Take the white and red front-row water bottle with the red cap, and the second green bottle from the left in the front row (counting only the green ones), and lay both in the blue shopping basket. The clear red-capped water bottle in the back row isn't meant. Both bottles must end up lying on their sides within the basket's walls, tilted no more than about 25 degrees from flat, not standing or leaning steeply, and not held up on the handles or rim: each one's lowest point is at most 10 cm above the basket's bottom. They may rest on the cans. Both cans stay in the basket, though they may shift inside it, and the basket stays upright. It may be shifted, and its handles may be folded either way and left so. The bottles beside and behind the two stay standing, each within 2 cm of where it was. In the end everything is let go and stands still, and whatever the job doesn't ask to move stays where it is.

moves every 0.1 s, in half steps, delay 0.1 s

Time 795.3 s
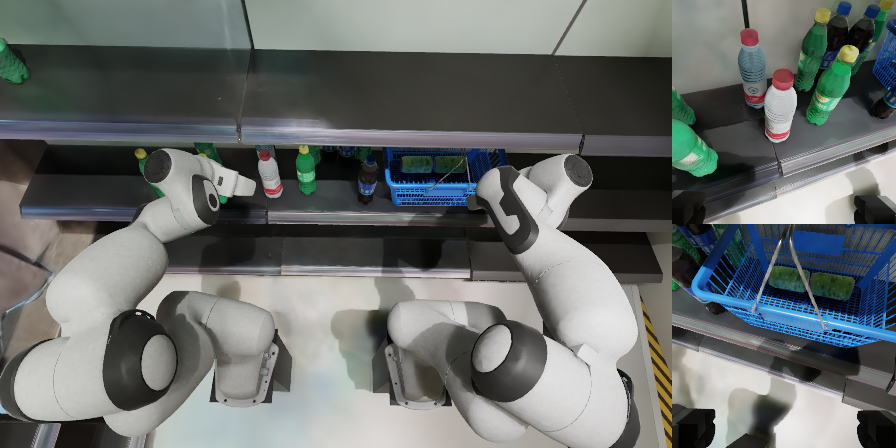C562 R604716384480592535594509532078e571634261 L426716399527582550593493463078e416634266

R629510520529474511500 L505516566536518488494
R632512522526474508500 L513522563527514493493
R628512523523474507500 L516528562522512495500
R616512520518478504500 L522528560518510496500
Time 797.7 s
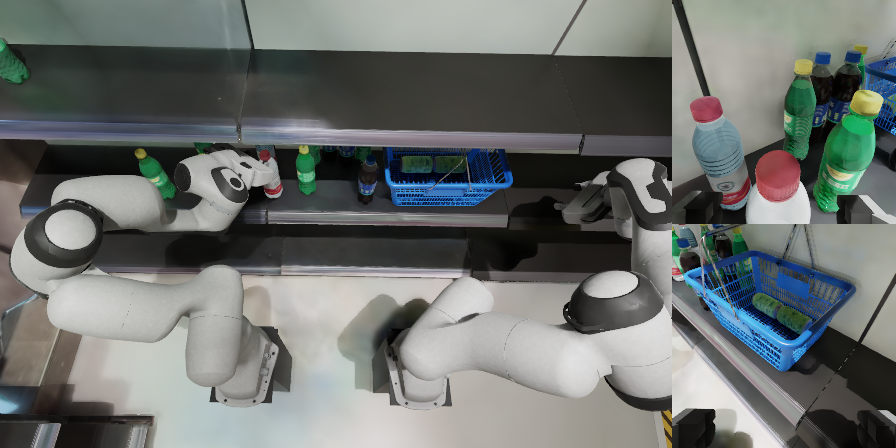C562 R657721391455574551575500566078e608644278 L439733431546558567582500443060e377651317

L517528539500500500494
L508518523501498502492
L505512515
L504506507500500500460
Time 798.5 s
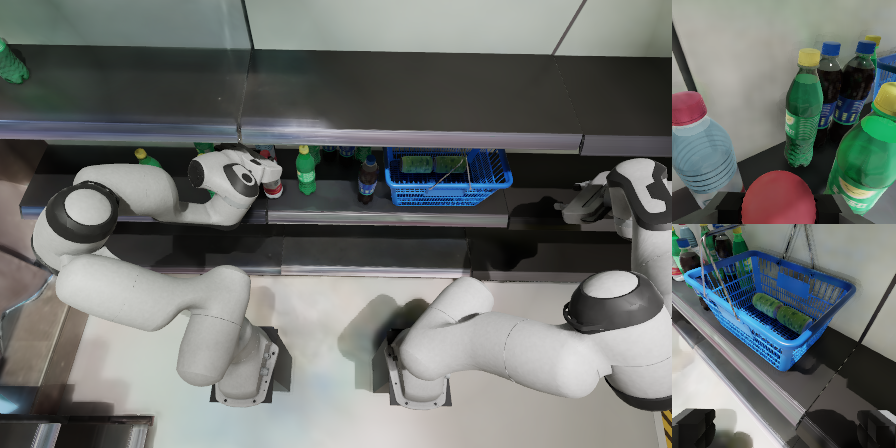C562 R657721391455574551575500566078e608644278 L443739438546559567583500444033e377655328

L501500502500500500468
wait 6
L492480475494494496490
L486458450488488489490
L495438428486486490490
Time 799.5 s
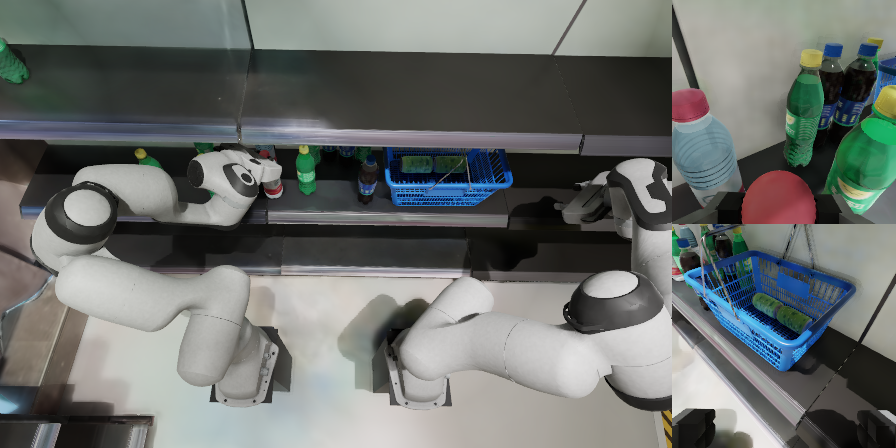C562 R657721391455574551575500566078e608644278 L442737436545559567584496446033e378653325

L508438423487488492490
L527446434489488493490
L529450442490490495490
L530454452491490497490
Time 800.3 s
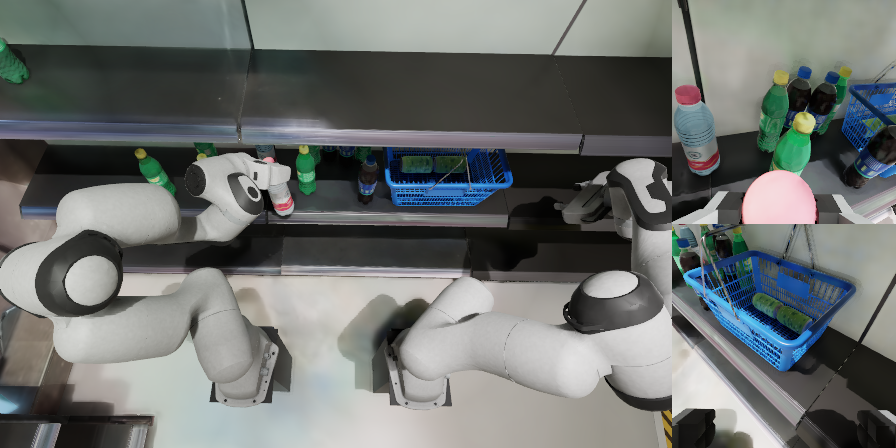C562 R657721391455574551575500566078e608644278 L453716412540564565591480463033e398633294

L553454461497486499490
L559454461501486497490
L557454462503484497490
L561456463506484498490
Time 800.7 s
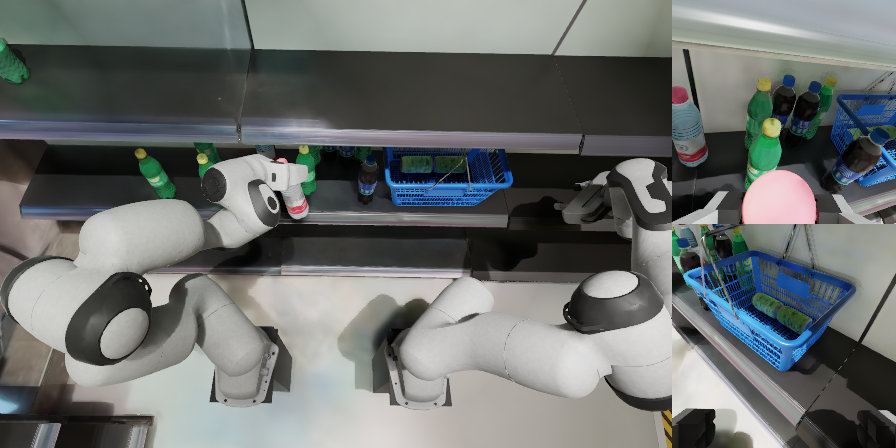C562 R657721391455574551575500566078e608644278 L464708406536564568593479471033e411629283

L563456462508484497490
L563458462509484497490
L564460464512484498490
L566464465516482497490
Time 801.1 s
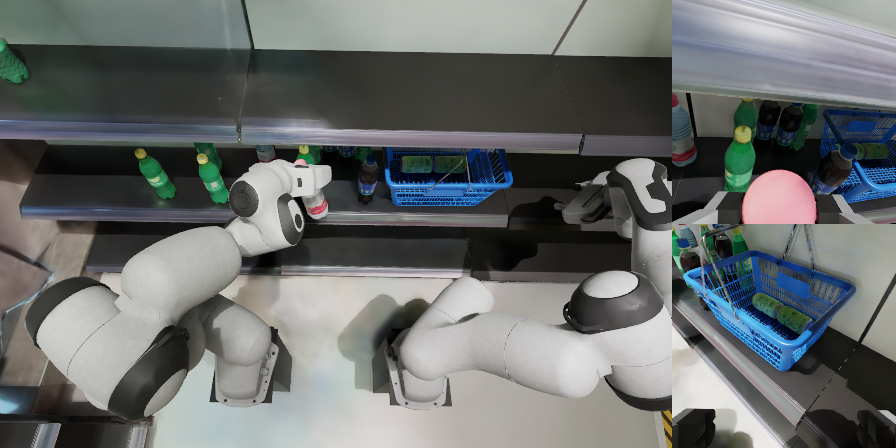C562 R657721391455574551575500566078e608644278 L479698397529558576596478480033e428630269

L570464468518482496490
L568468471518486496490
L561472475515486495490
L551478483515488495490
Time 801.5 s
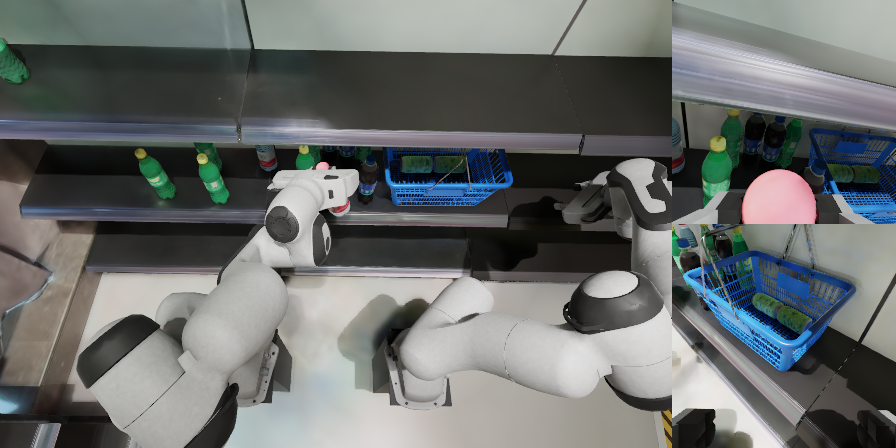C562 R657721391455574551575500566078e608644278 L494692391523548584596476487033e445637256

L546482487516488497490
L535488492511492496490
L528490495510492499490
L510494499506496498490e530520490
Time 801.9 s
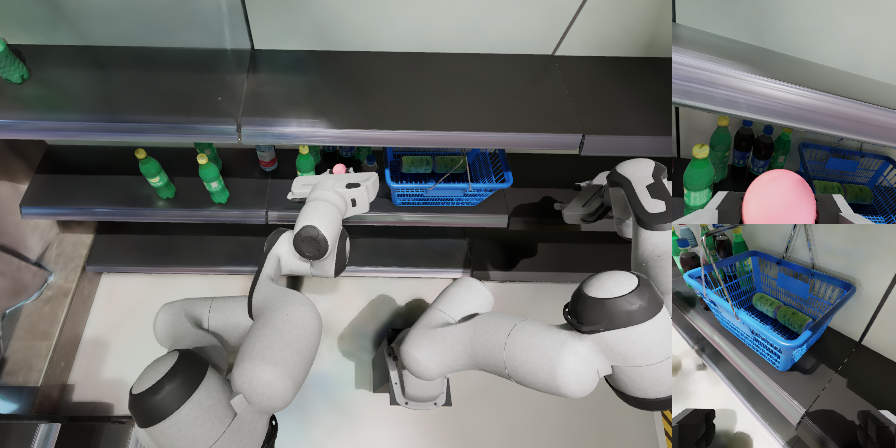C562 R657721391455574551575500566078e608644278 L502690388520541589596475490033e455644249

L499496503
L495498504
L496496506
L495496504
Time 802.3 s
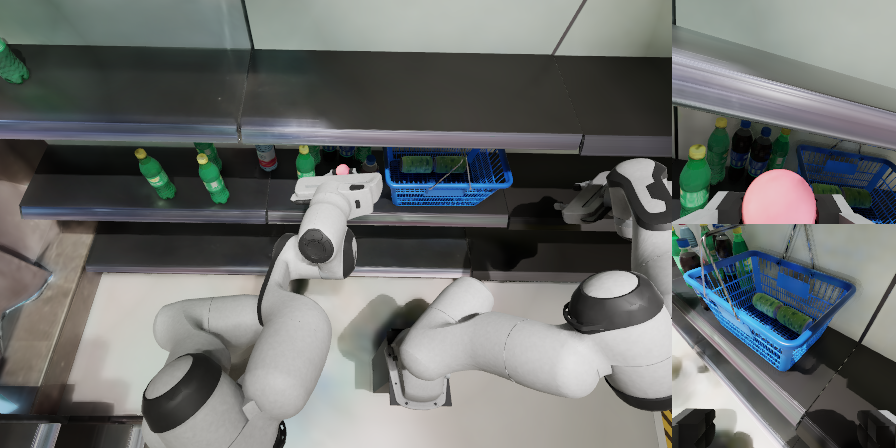C562 R657721391455574551575500566078e608644278 L503690388519540590596475490033e458646248

L495496504
L496498501
hold
hold
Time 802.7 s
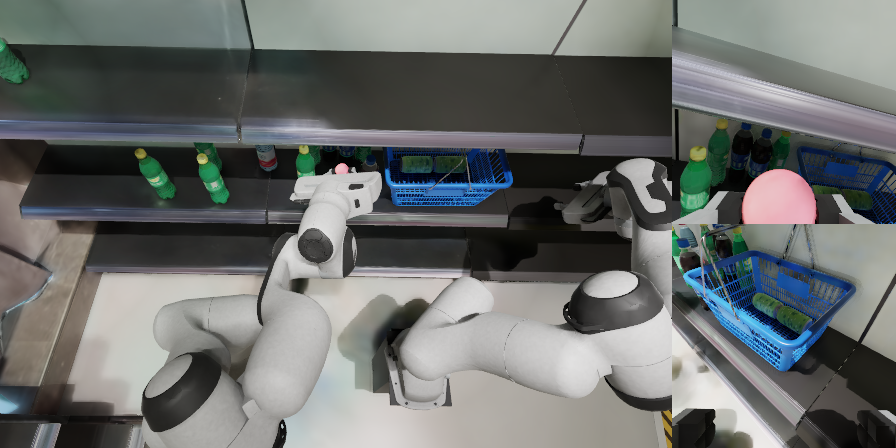C562 R657721391455574551575500566078e608644278 L502689388519539590596475491033e460646248

hold
L531496498509496497490
L562494496519492494490
L606502509530488490490
L620514525537486490490e661628503
L609526554532490489490
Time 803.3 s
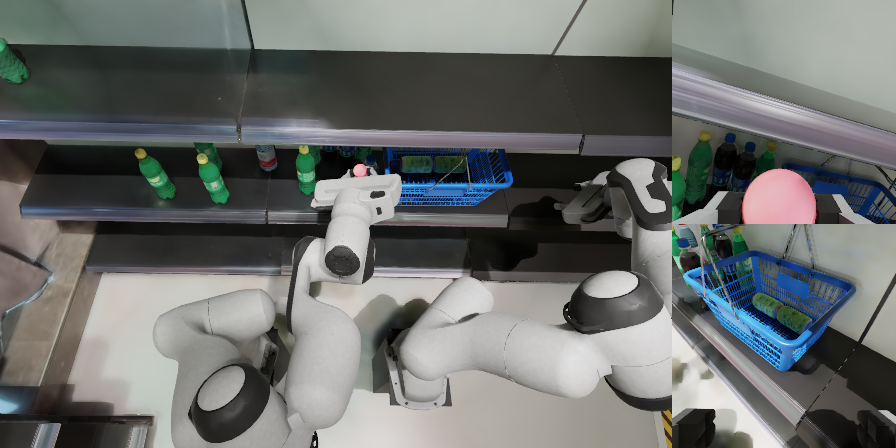C562 R657721391455574551575500566078e608644278 L520689389515520597595471492033e476657250

L591536571523496492490
L557526572510500492490e573524579
L543522566505500496490e559536556
L533536550500502500490
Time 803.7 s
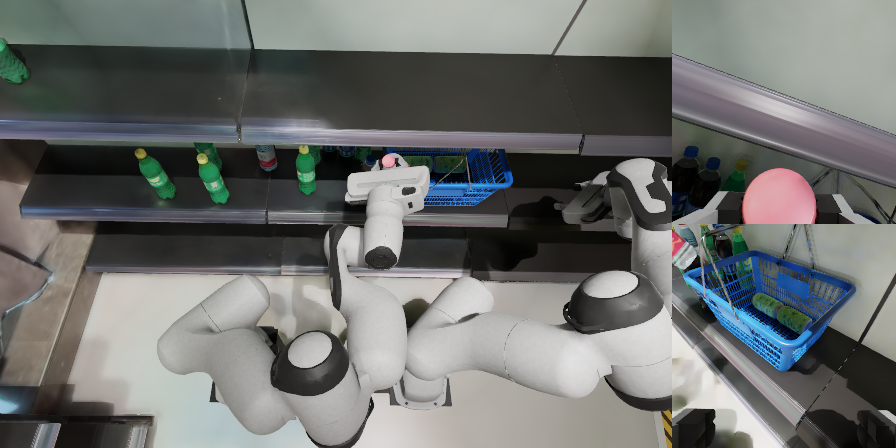C562 R657721391455574551575500566078e608644278 L534695404513509599595469490033e497667263

L532540544
L526530553494502500490e527508550
L525532557492502501490e526514546
L533544550487502498490
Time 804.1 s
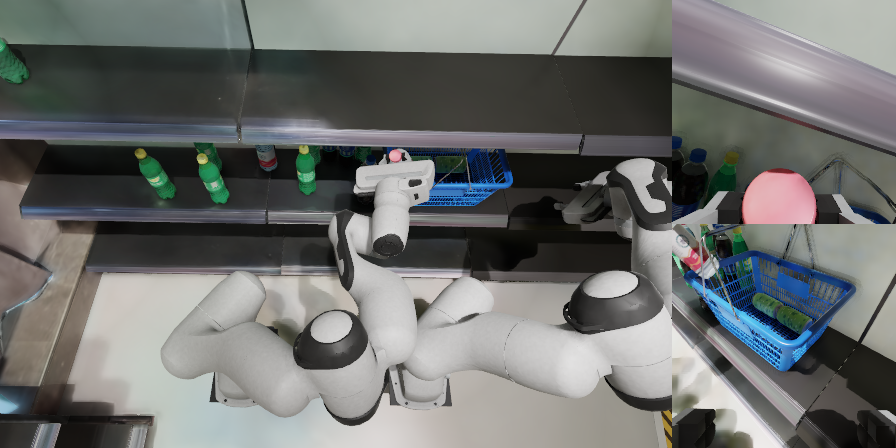C562 R657721391455574551575500566078e608644278 L539702412515513598595470490033e503671272

L535546549486502496490
L540546556482500496490
L543548559481500494490
L552554563479500486490
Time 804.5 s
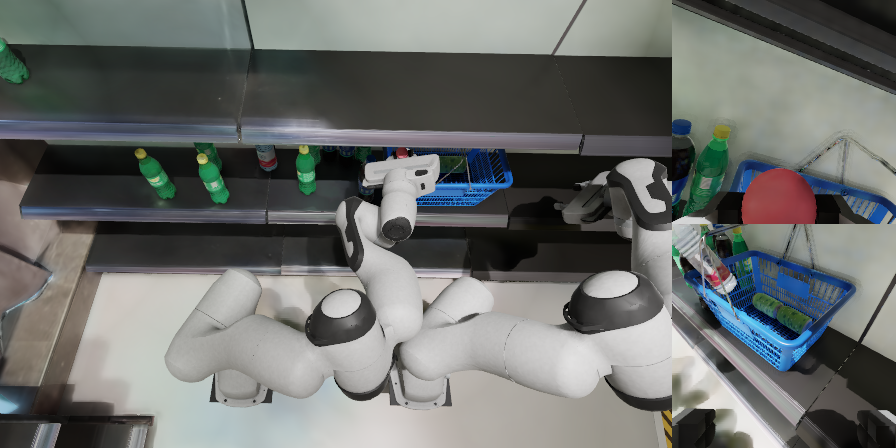C562 R657721391455574551575500566078e608644278 L546713423516524596594467493033e507674283

L562558566478498478490
L563554570477498470490
L563544570480496465490
L554530562483496461490
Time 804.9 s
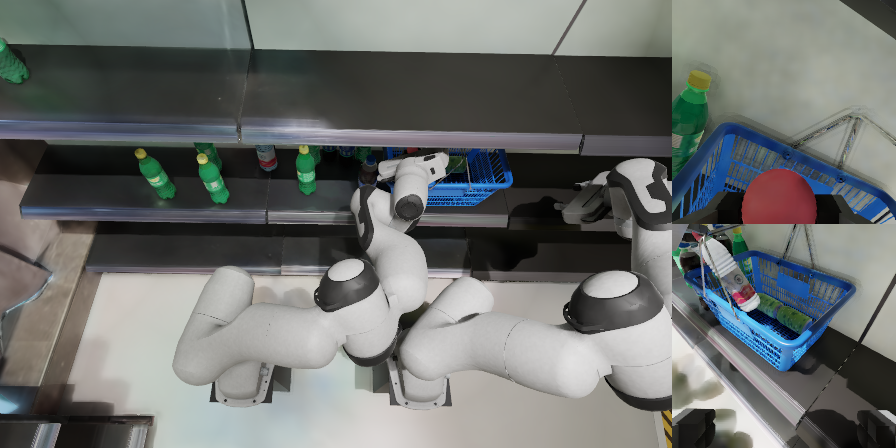C562 R657721391455574551575500566078e608644278 L559726437520537591585448502033e510677301

L551522557480496460490
L542522549480498460490
L537522549479498463490
L531534542478498472490
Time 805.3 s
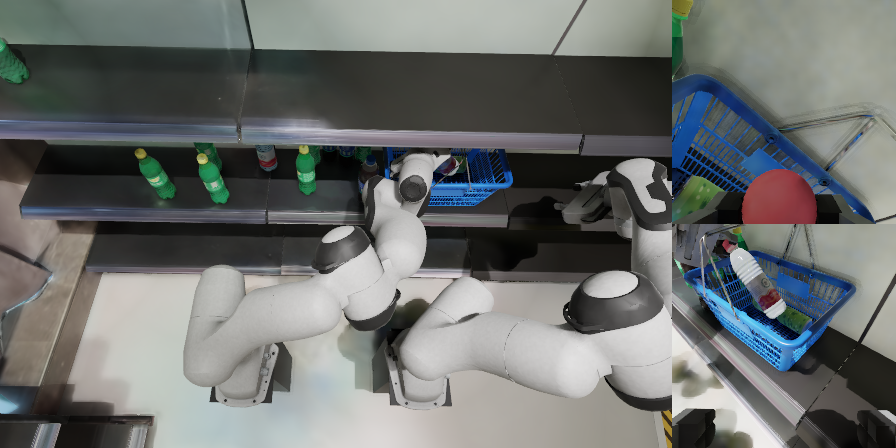C562 R657721391455574551575500566078e608644278 L567731447527542587571430512033e509678315

L530552534474500479490
L527560518473502490490
L523552513480502496490
L520546508481498500490
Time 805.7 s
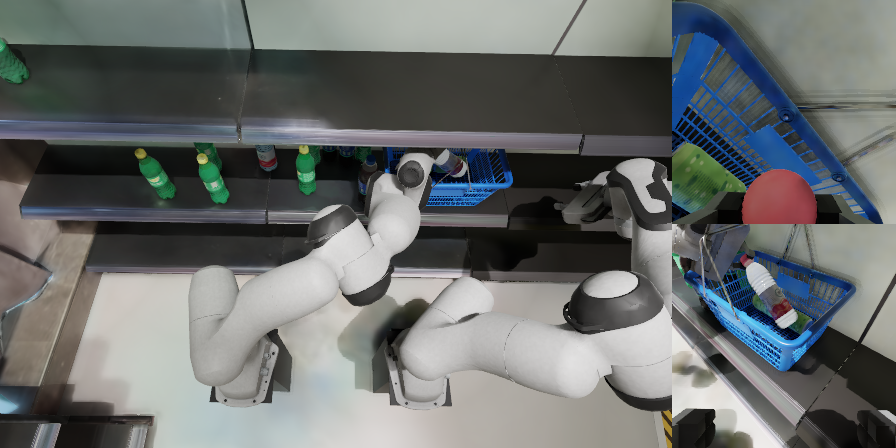C562 R657721391455574551575500566078e608644278 L571743454532555578563427526033e506682327

L520546504482496502490
L516538505480494504490
L517528507482494502490e504524505
L518526504480492503490e503522508
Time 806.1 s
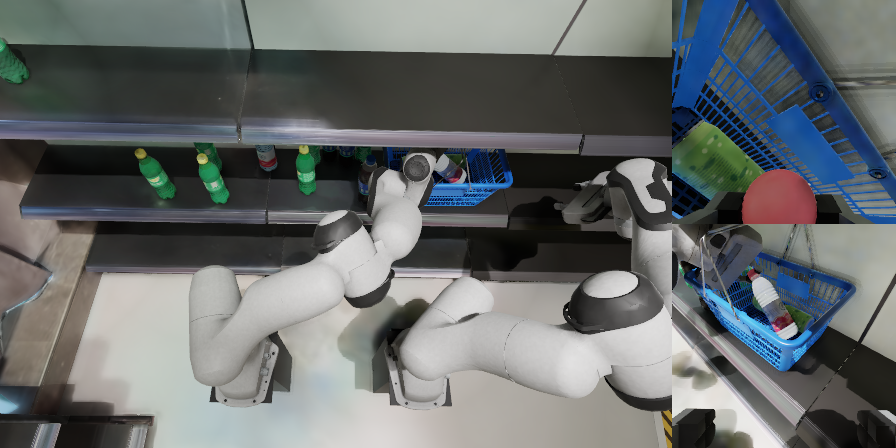C562 R657721391455574551575500566078e608644278 L574751455528565571563432537033e508688328

L518534503480490503490
L516540499481488506490
L517546494481490506490
L514550491479490507490
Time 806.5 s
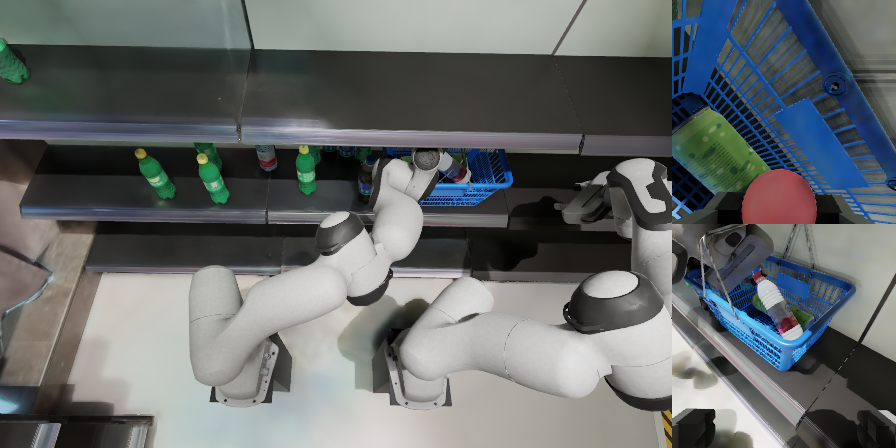C562 R657721391455574551575500566078e608644278 L577754457522571566560436548033e508692330

L512548492477490508490
L506546494477488508490
L506546492477488508490
L500548494477488508490
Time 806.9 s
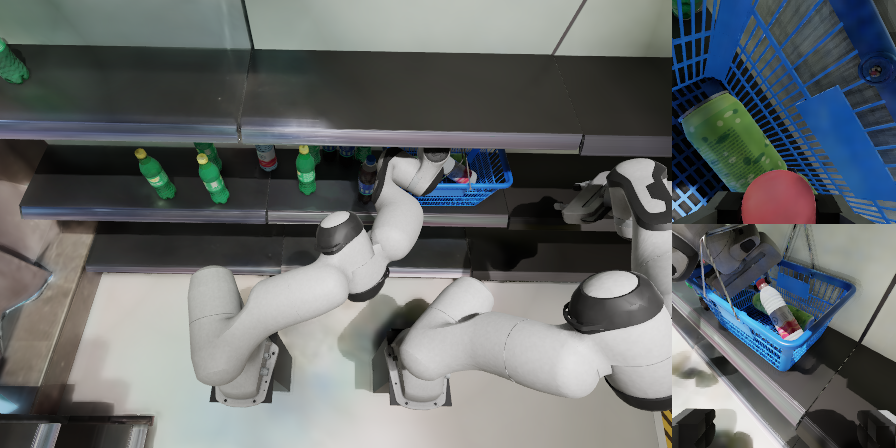C562 R657721391455574551575500566078e608644278 L578759457515580558556445561034e507697334

L498546494477488506490
L494544496477486506490
L494544496476486504490
L496538495480488504490
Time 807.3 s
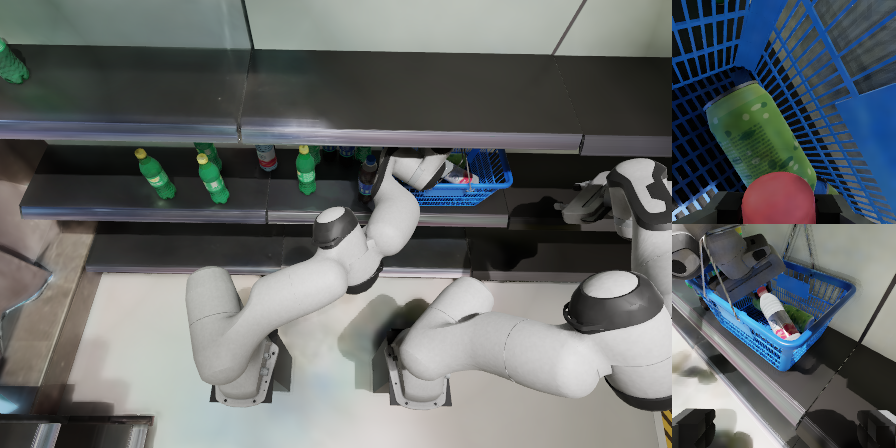C562 R657721391455574551575500566078e608644278 L577767457507589545549458576034e504702340

L496532495484492503490
L500520494491496503523
L501510491496500501523
L502506493498500501523
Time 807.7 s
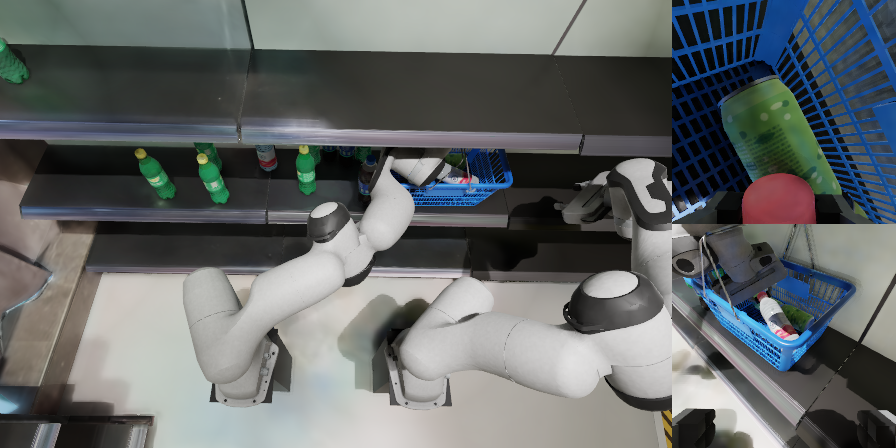C562 R657721391455574551575500566078e608644278 L576771457504592540547463580042e501706345

L501502496497500499506
hold
hold
L501502496
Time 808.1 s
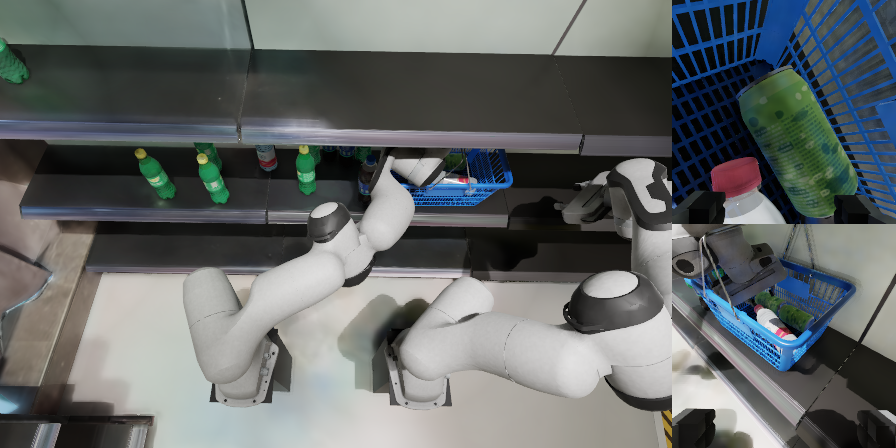C562 R657721391455574551575500566078e608644278 L576771457504592539547464580056e501706345

L501502496
hold
hold
hold
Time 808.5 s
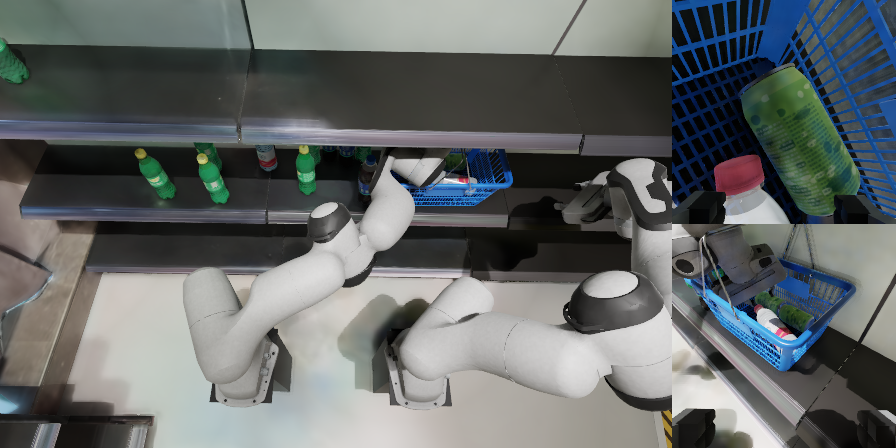C562 R657721391455574551575500566078e608644278 L576771457505592539547464580056e501706344

hold
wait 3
L494482508513502502500
L489466516526504502500
L485456511530502503500
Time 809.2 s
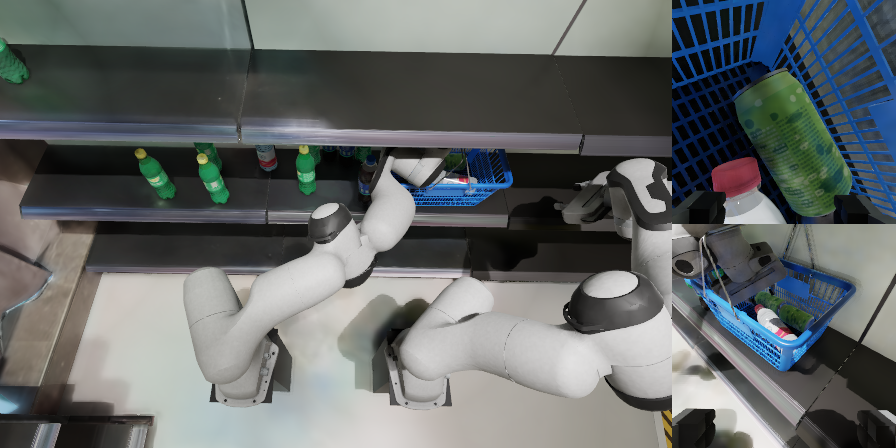C562 R657721391455574551575500566078e608644278 L576769458505590544548459578056e502704343

L485460505528502503500
L484460508530504503500
L484460508530504503500
L484458503530506503500
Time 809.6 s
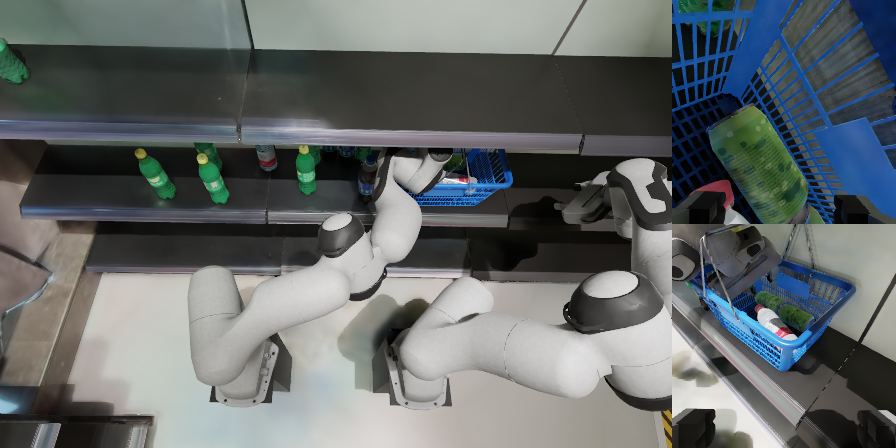C562 R657721391455574551575500566078e608644278 L573760460505578562551445566056e507700333

L487456500528506503500
L485450499530508501500
L482448497530508501500
L484438490530512501500
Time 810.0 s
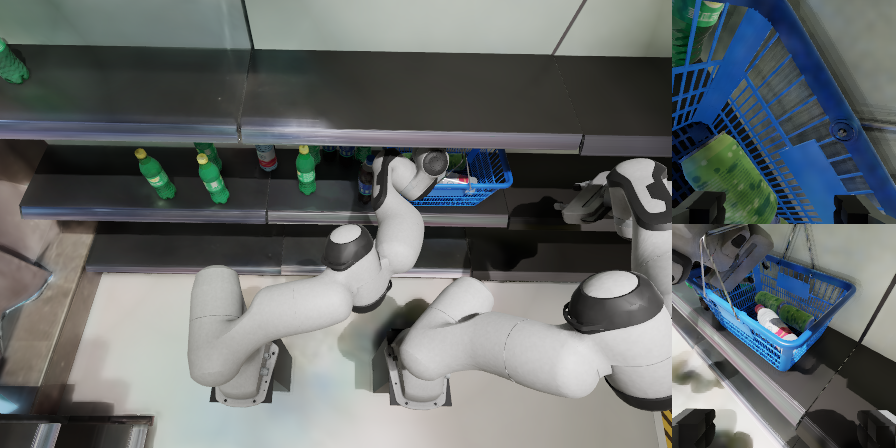C562 R657721391455574551575500566078e608644278 L570749461509561579555431547056e511697325

L488432483528514501500
L492426471526518502500
L494430462525520506500
L488444445521522514500
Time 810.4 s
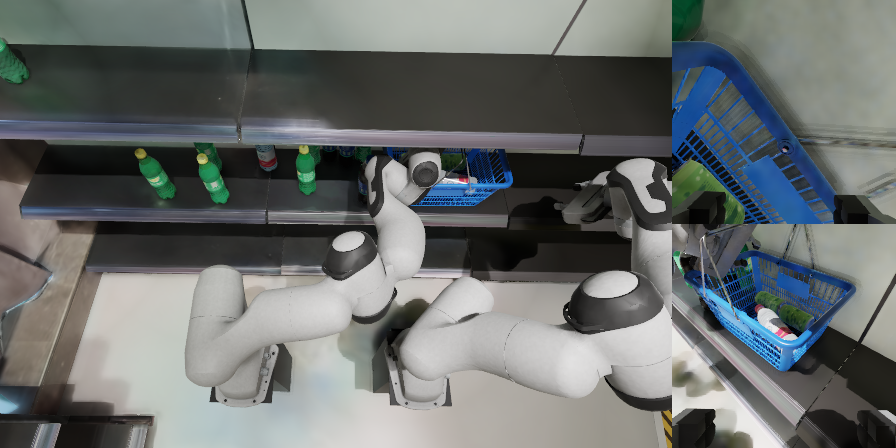C562 R657721391455574551575500566078e608644278 L568736457517547587561426528056e512691318

L480456433519522519500
L467472427514516523500
L458482430509510522500
L446492434506504523500
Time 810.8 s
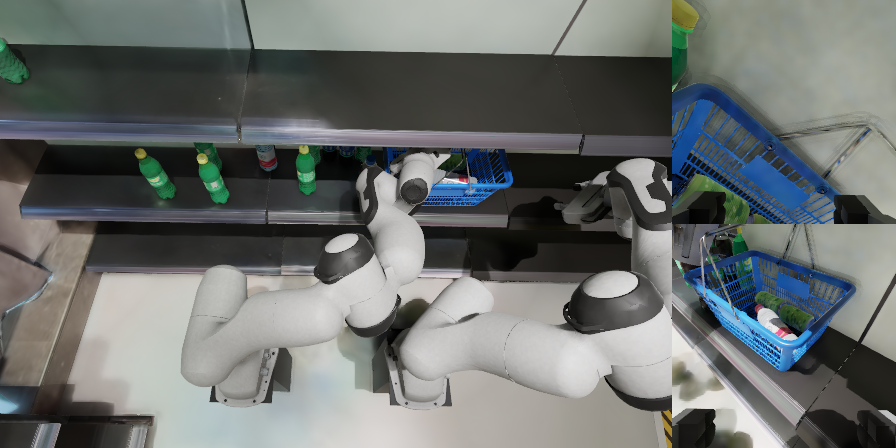C562 R657721391455574551575500566078e608644278 L564728444523539589574433510056e510678309

L440490434505502522500
L422484435503498522500
L414484432503494522500
L404482439501490521500
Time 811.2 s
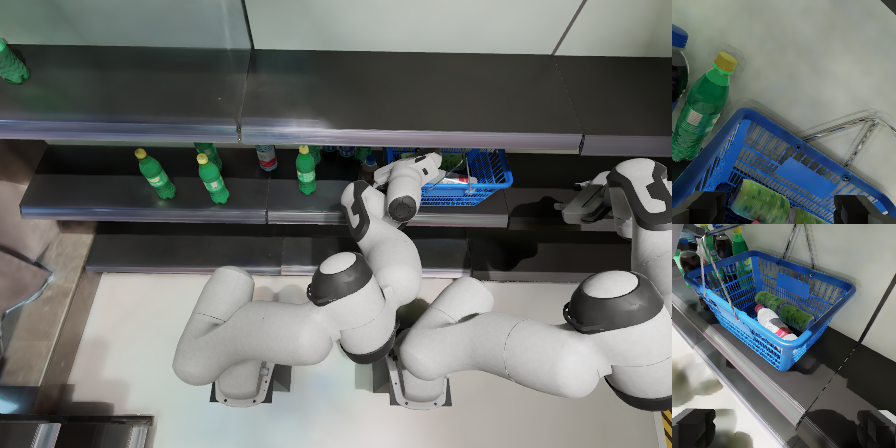C562 R657721391455574551575500566078e608644278 L547726429516540590585448508056e507670293

L401482444500488519500
L392478454497486518500
L381478458496484518500
L373476460496484518500
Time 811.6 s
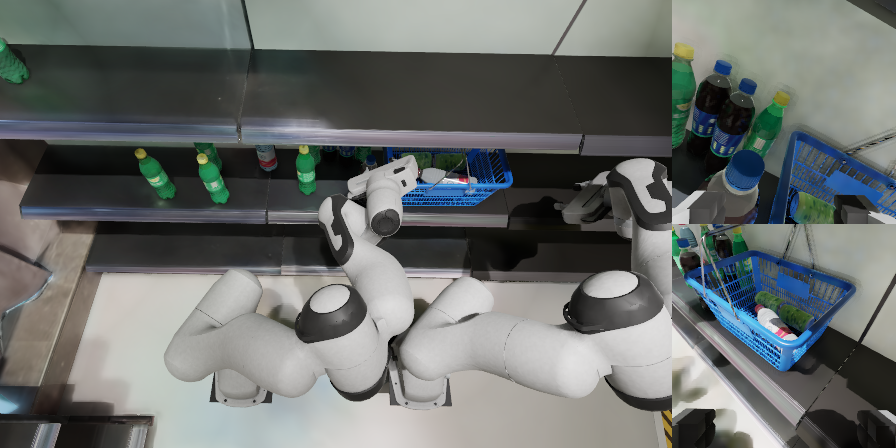C562 R657721391455574551575500566078e608644278 L528724419503542591590459516056e503667279

L372478464496482518500
L370478471497480518500
L372478477497480518500
L373480479497480516500
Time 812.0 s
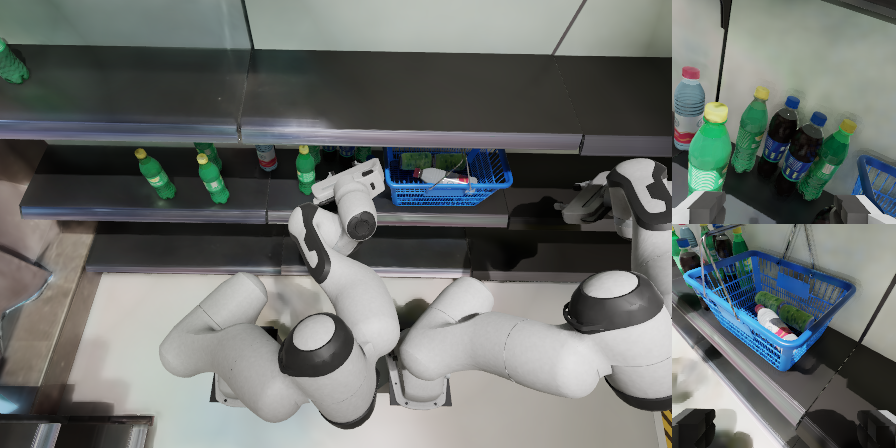C562 R657721391455574551575500566078e608644278 L500720413485544588591472529056e498665268

L370482482496480514500
L370480488496478514500
L372484490496478514500
L372488494496478512505
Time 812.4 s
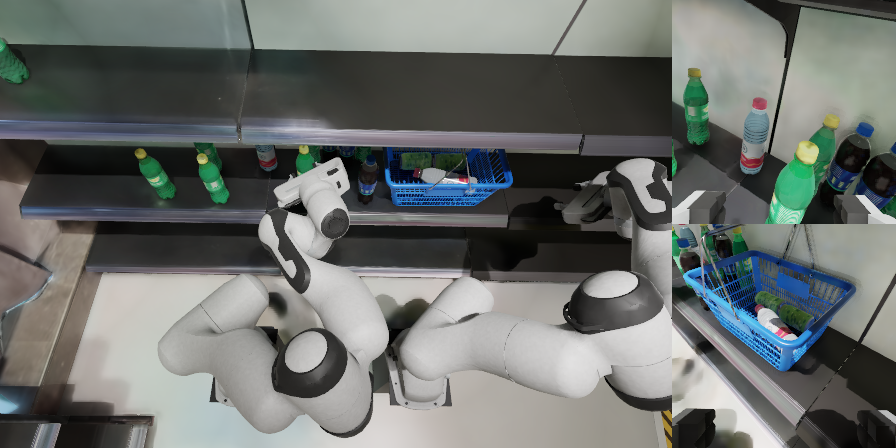C562 R657721391455574551575500566078e608644278 L468718409464545582587485546056e497666265

L371490499496478512505
L368494508495478510500
L372498513497478509500
L374506521496478508500
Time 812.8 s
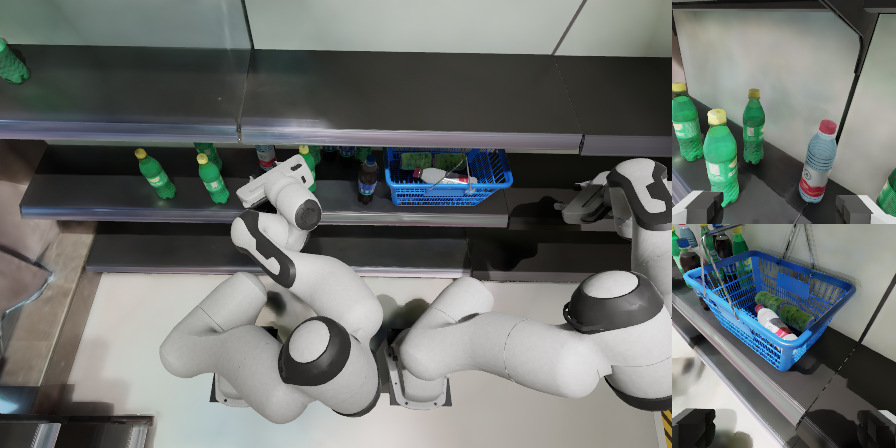C562 R657721391455574551575500566078e608644278 L440717408448544573579494561059e500664276

L375510529494478506500
L393520540494482502500
L404522549496486499500
L425524548496490499500
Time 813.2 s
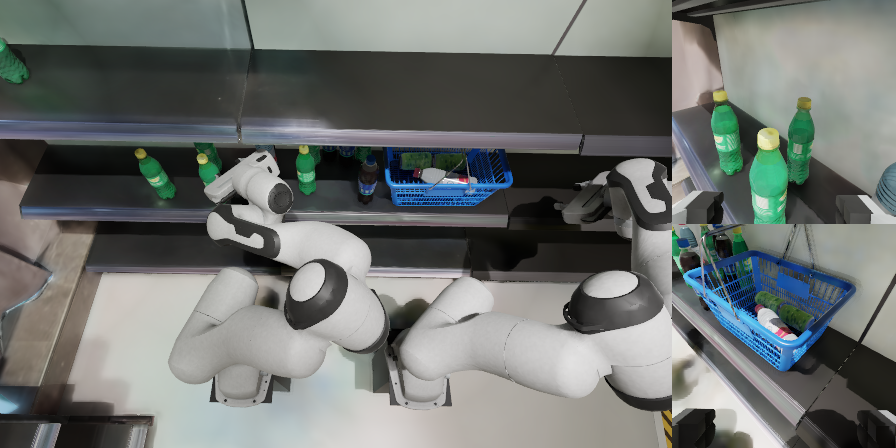C562 R657721391455574551575500566078e608644278 L418721412437546563570499571059e501659296

L439522544496492499500
L461516536
L472514528500498500500
L486504515
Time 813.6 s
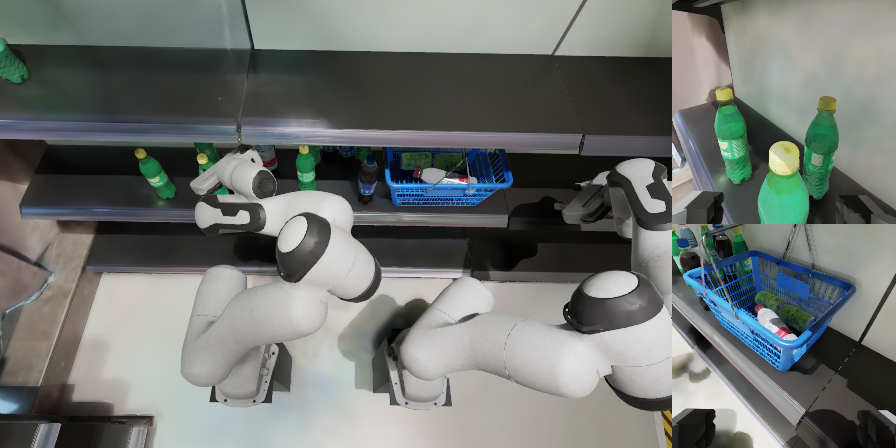C562 R657721391455574551575500566078e608644278 L406726419434548558567501575059e497656315

L497500509
L504494507
L501496504
L499496504
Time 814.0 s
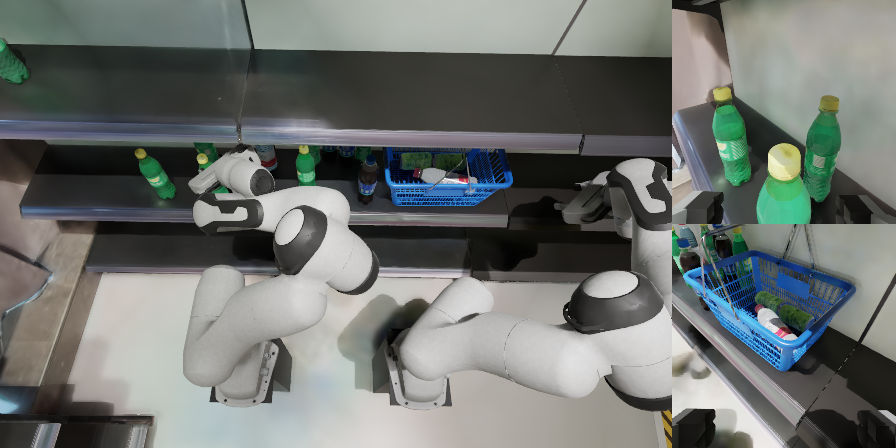C562 R657721391455574551575500566078e608644278 L405726420434548558567501575059e496656318

L499496504
L499496504
L501498504
L501498502
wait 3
L489508510
L476518523
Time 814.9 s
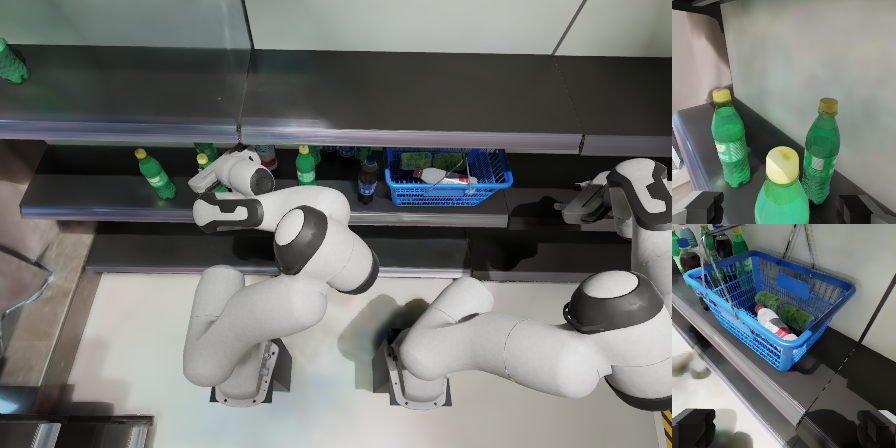C562 R657721391455574551575500566078e608644278 L405726421434548558566501575059e494656321

L461528536
L457532542
L465528535501500497492
L472524530501500497492
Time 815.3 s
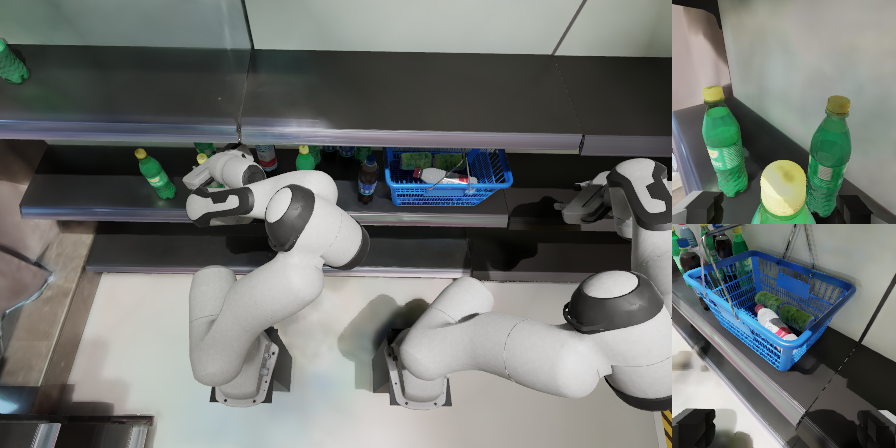C562 R657721391455574551575500566078e608644278 L396732428434548557566501575057e490657332

L485516520502502499490
L491510511
L497504503500502500460
L501500502500500500460
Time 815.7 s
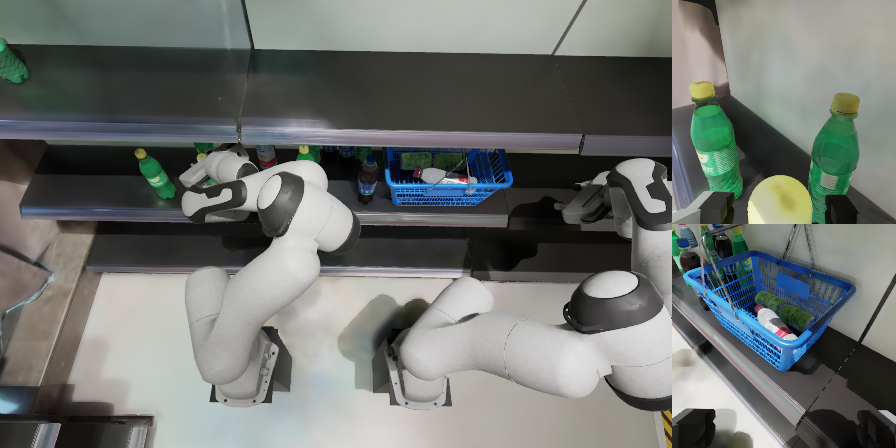C562 R657721391455574551575500566078e608644278 L394734430434548558566501575039e487658338

L503498501500500500470
L500498500500500500472
L502498499500500500472
L500498500500500500472
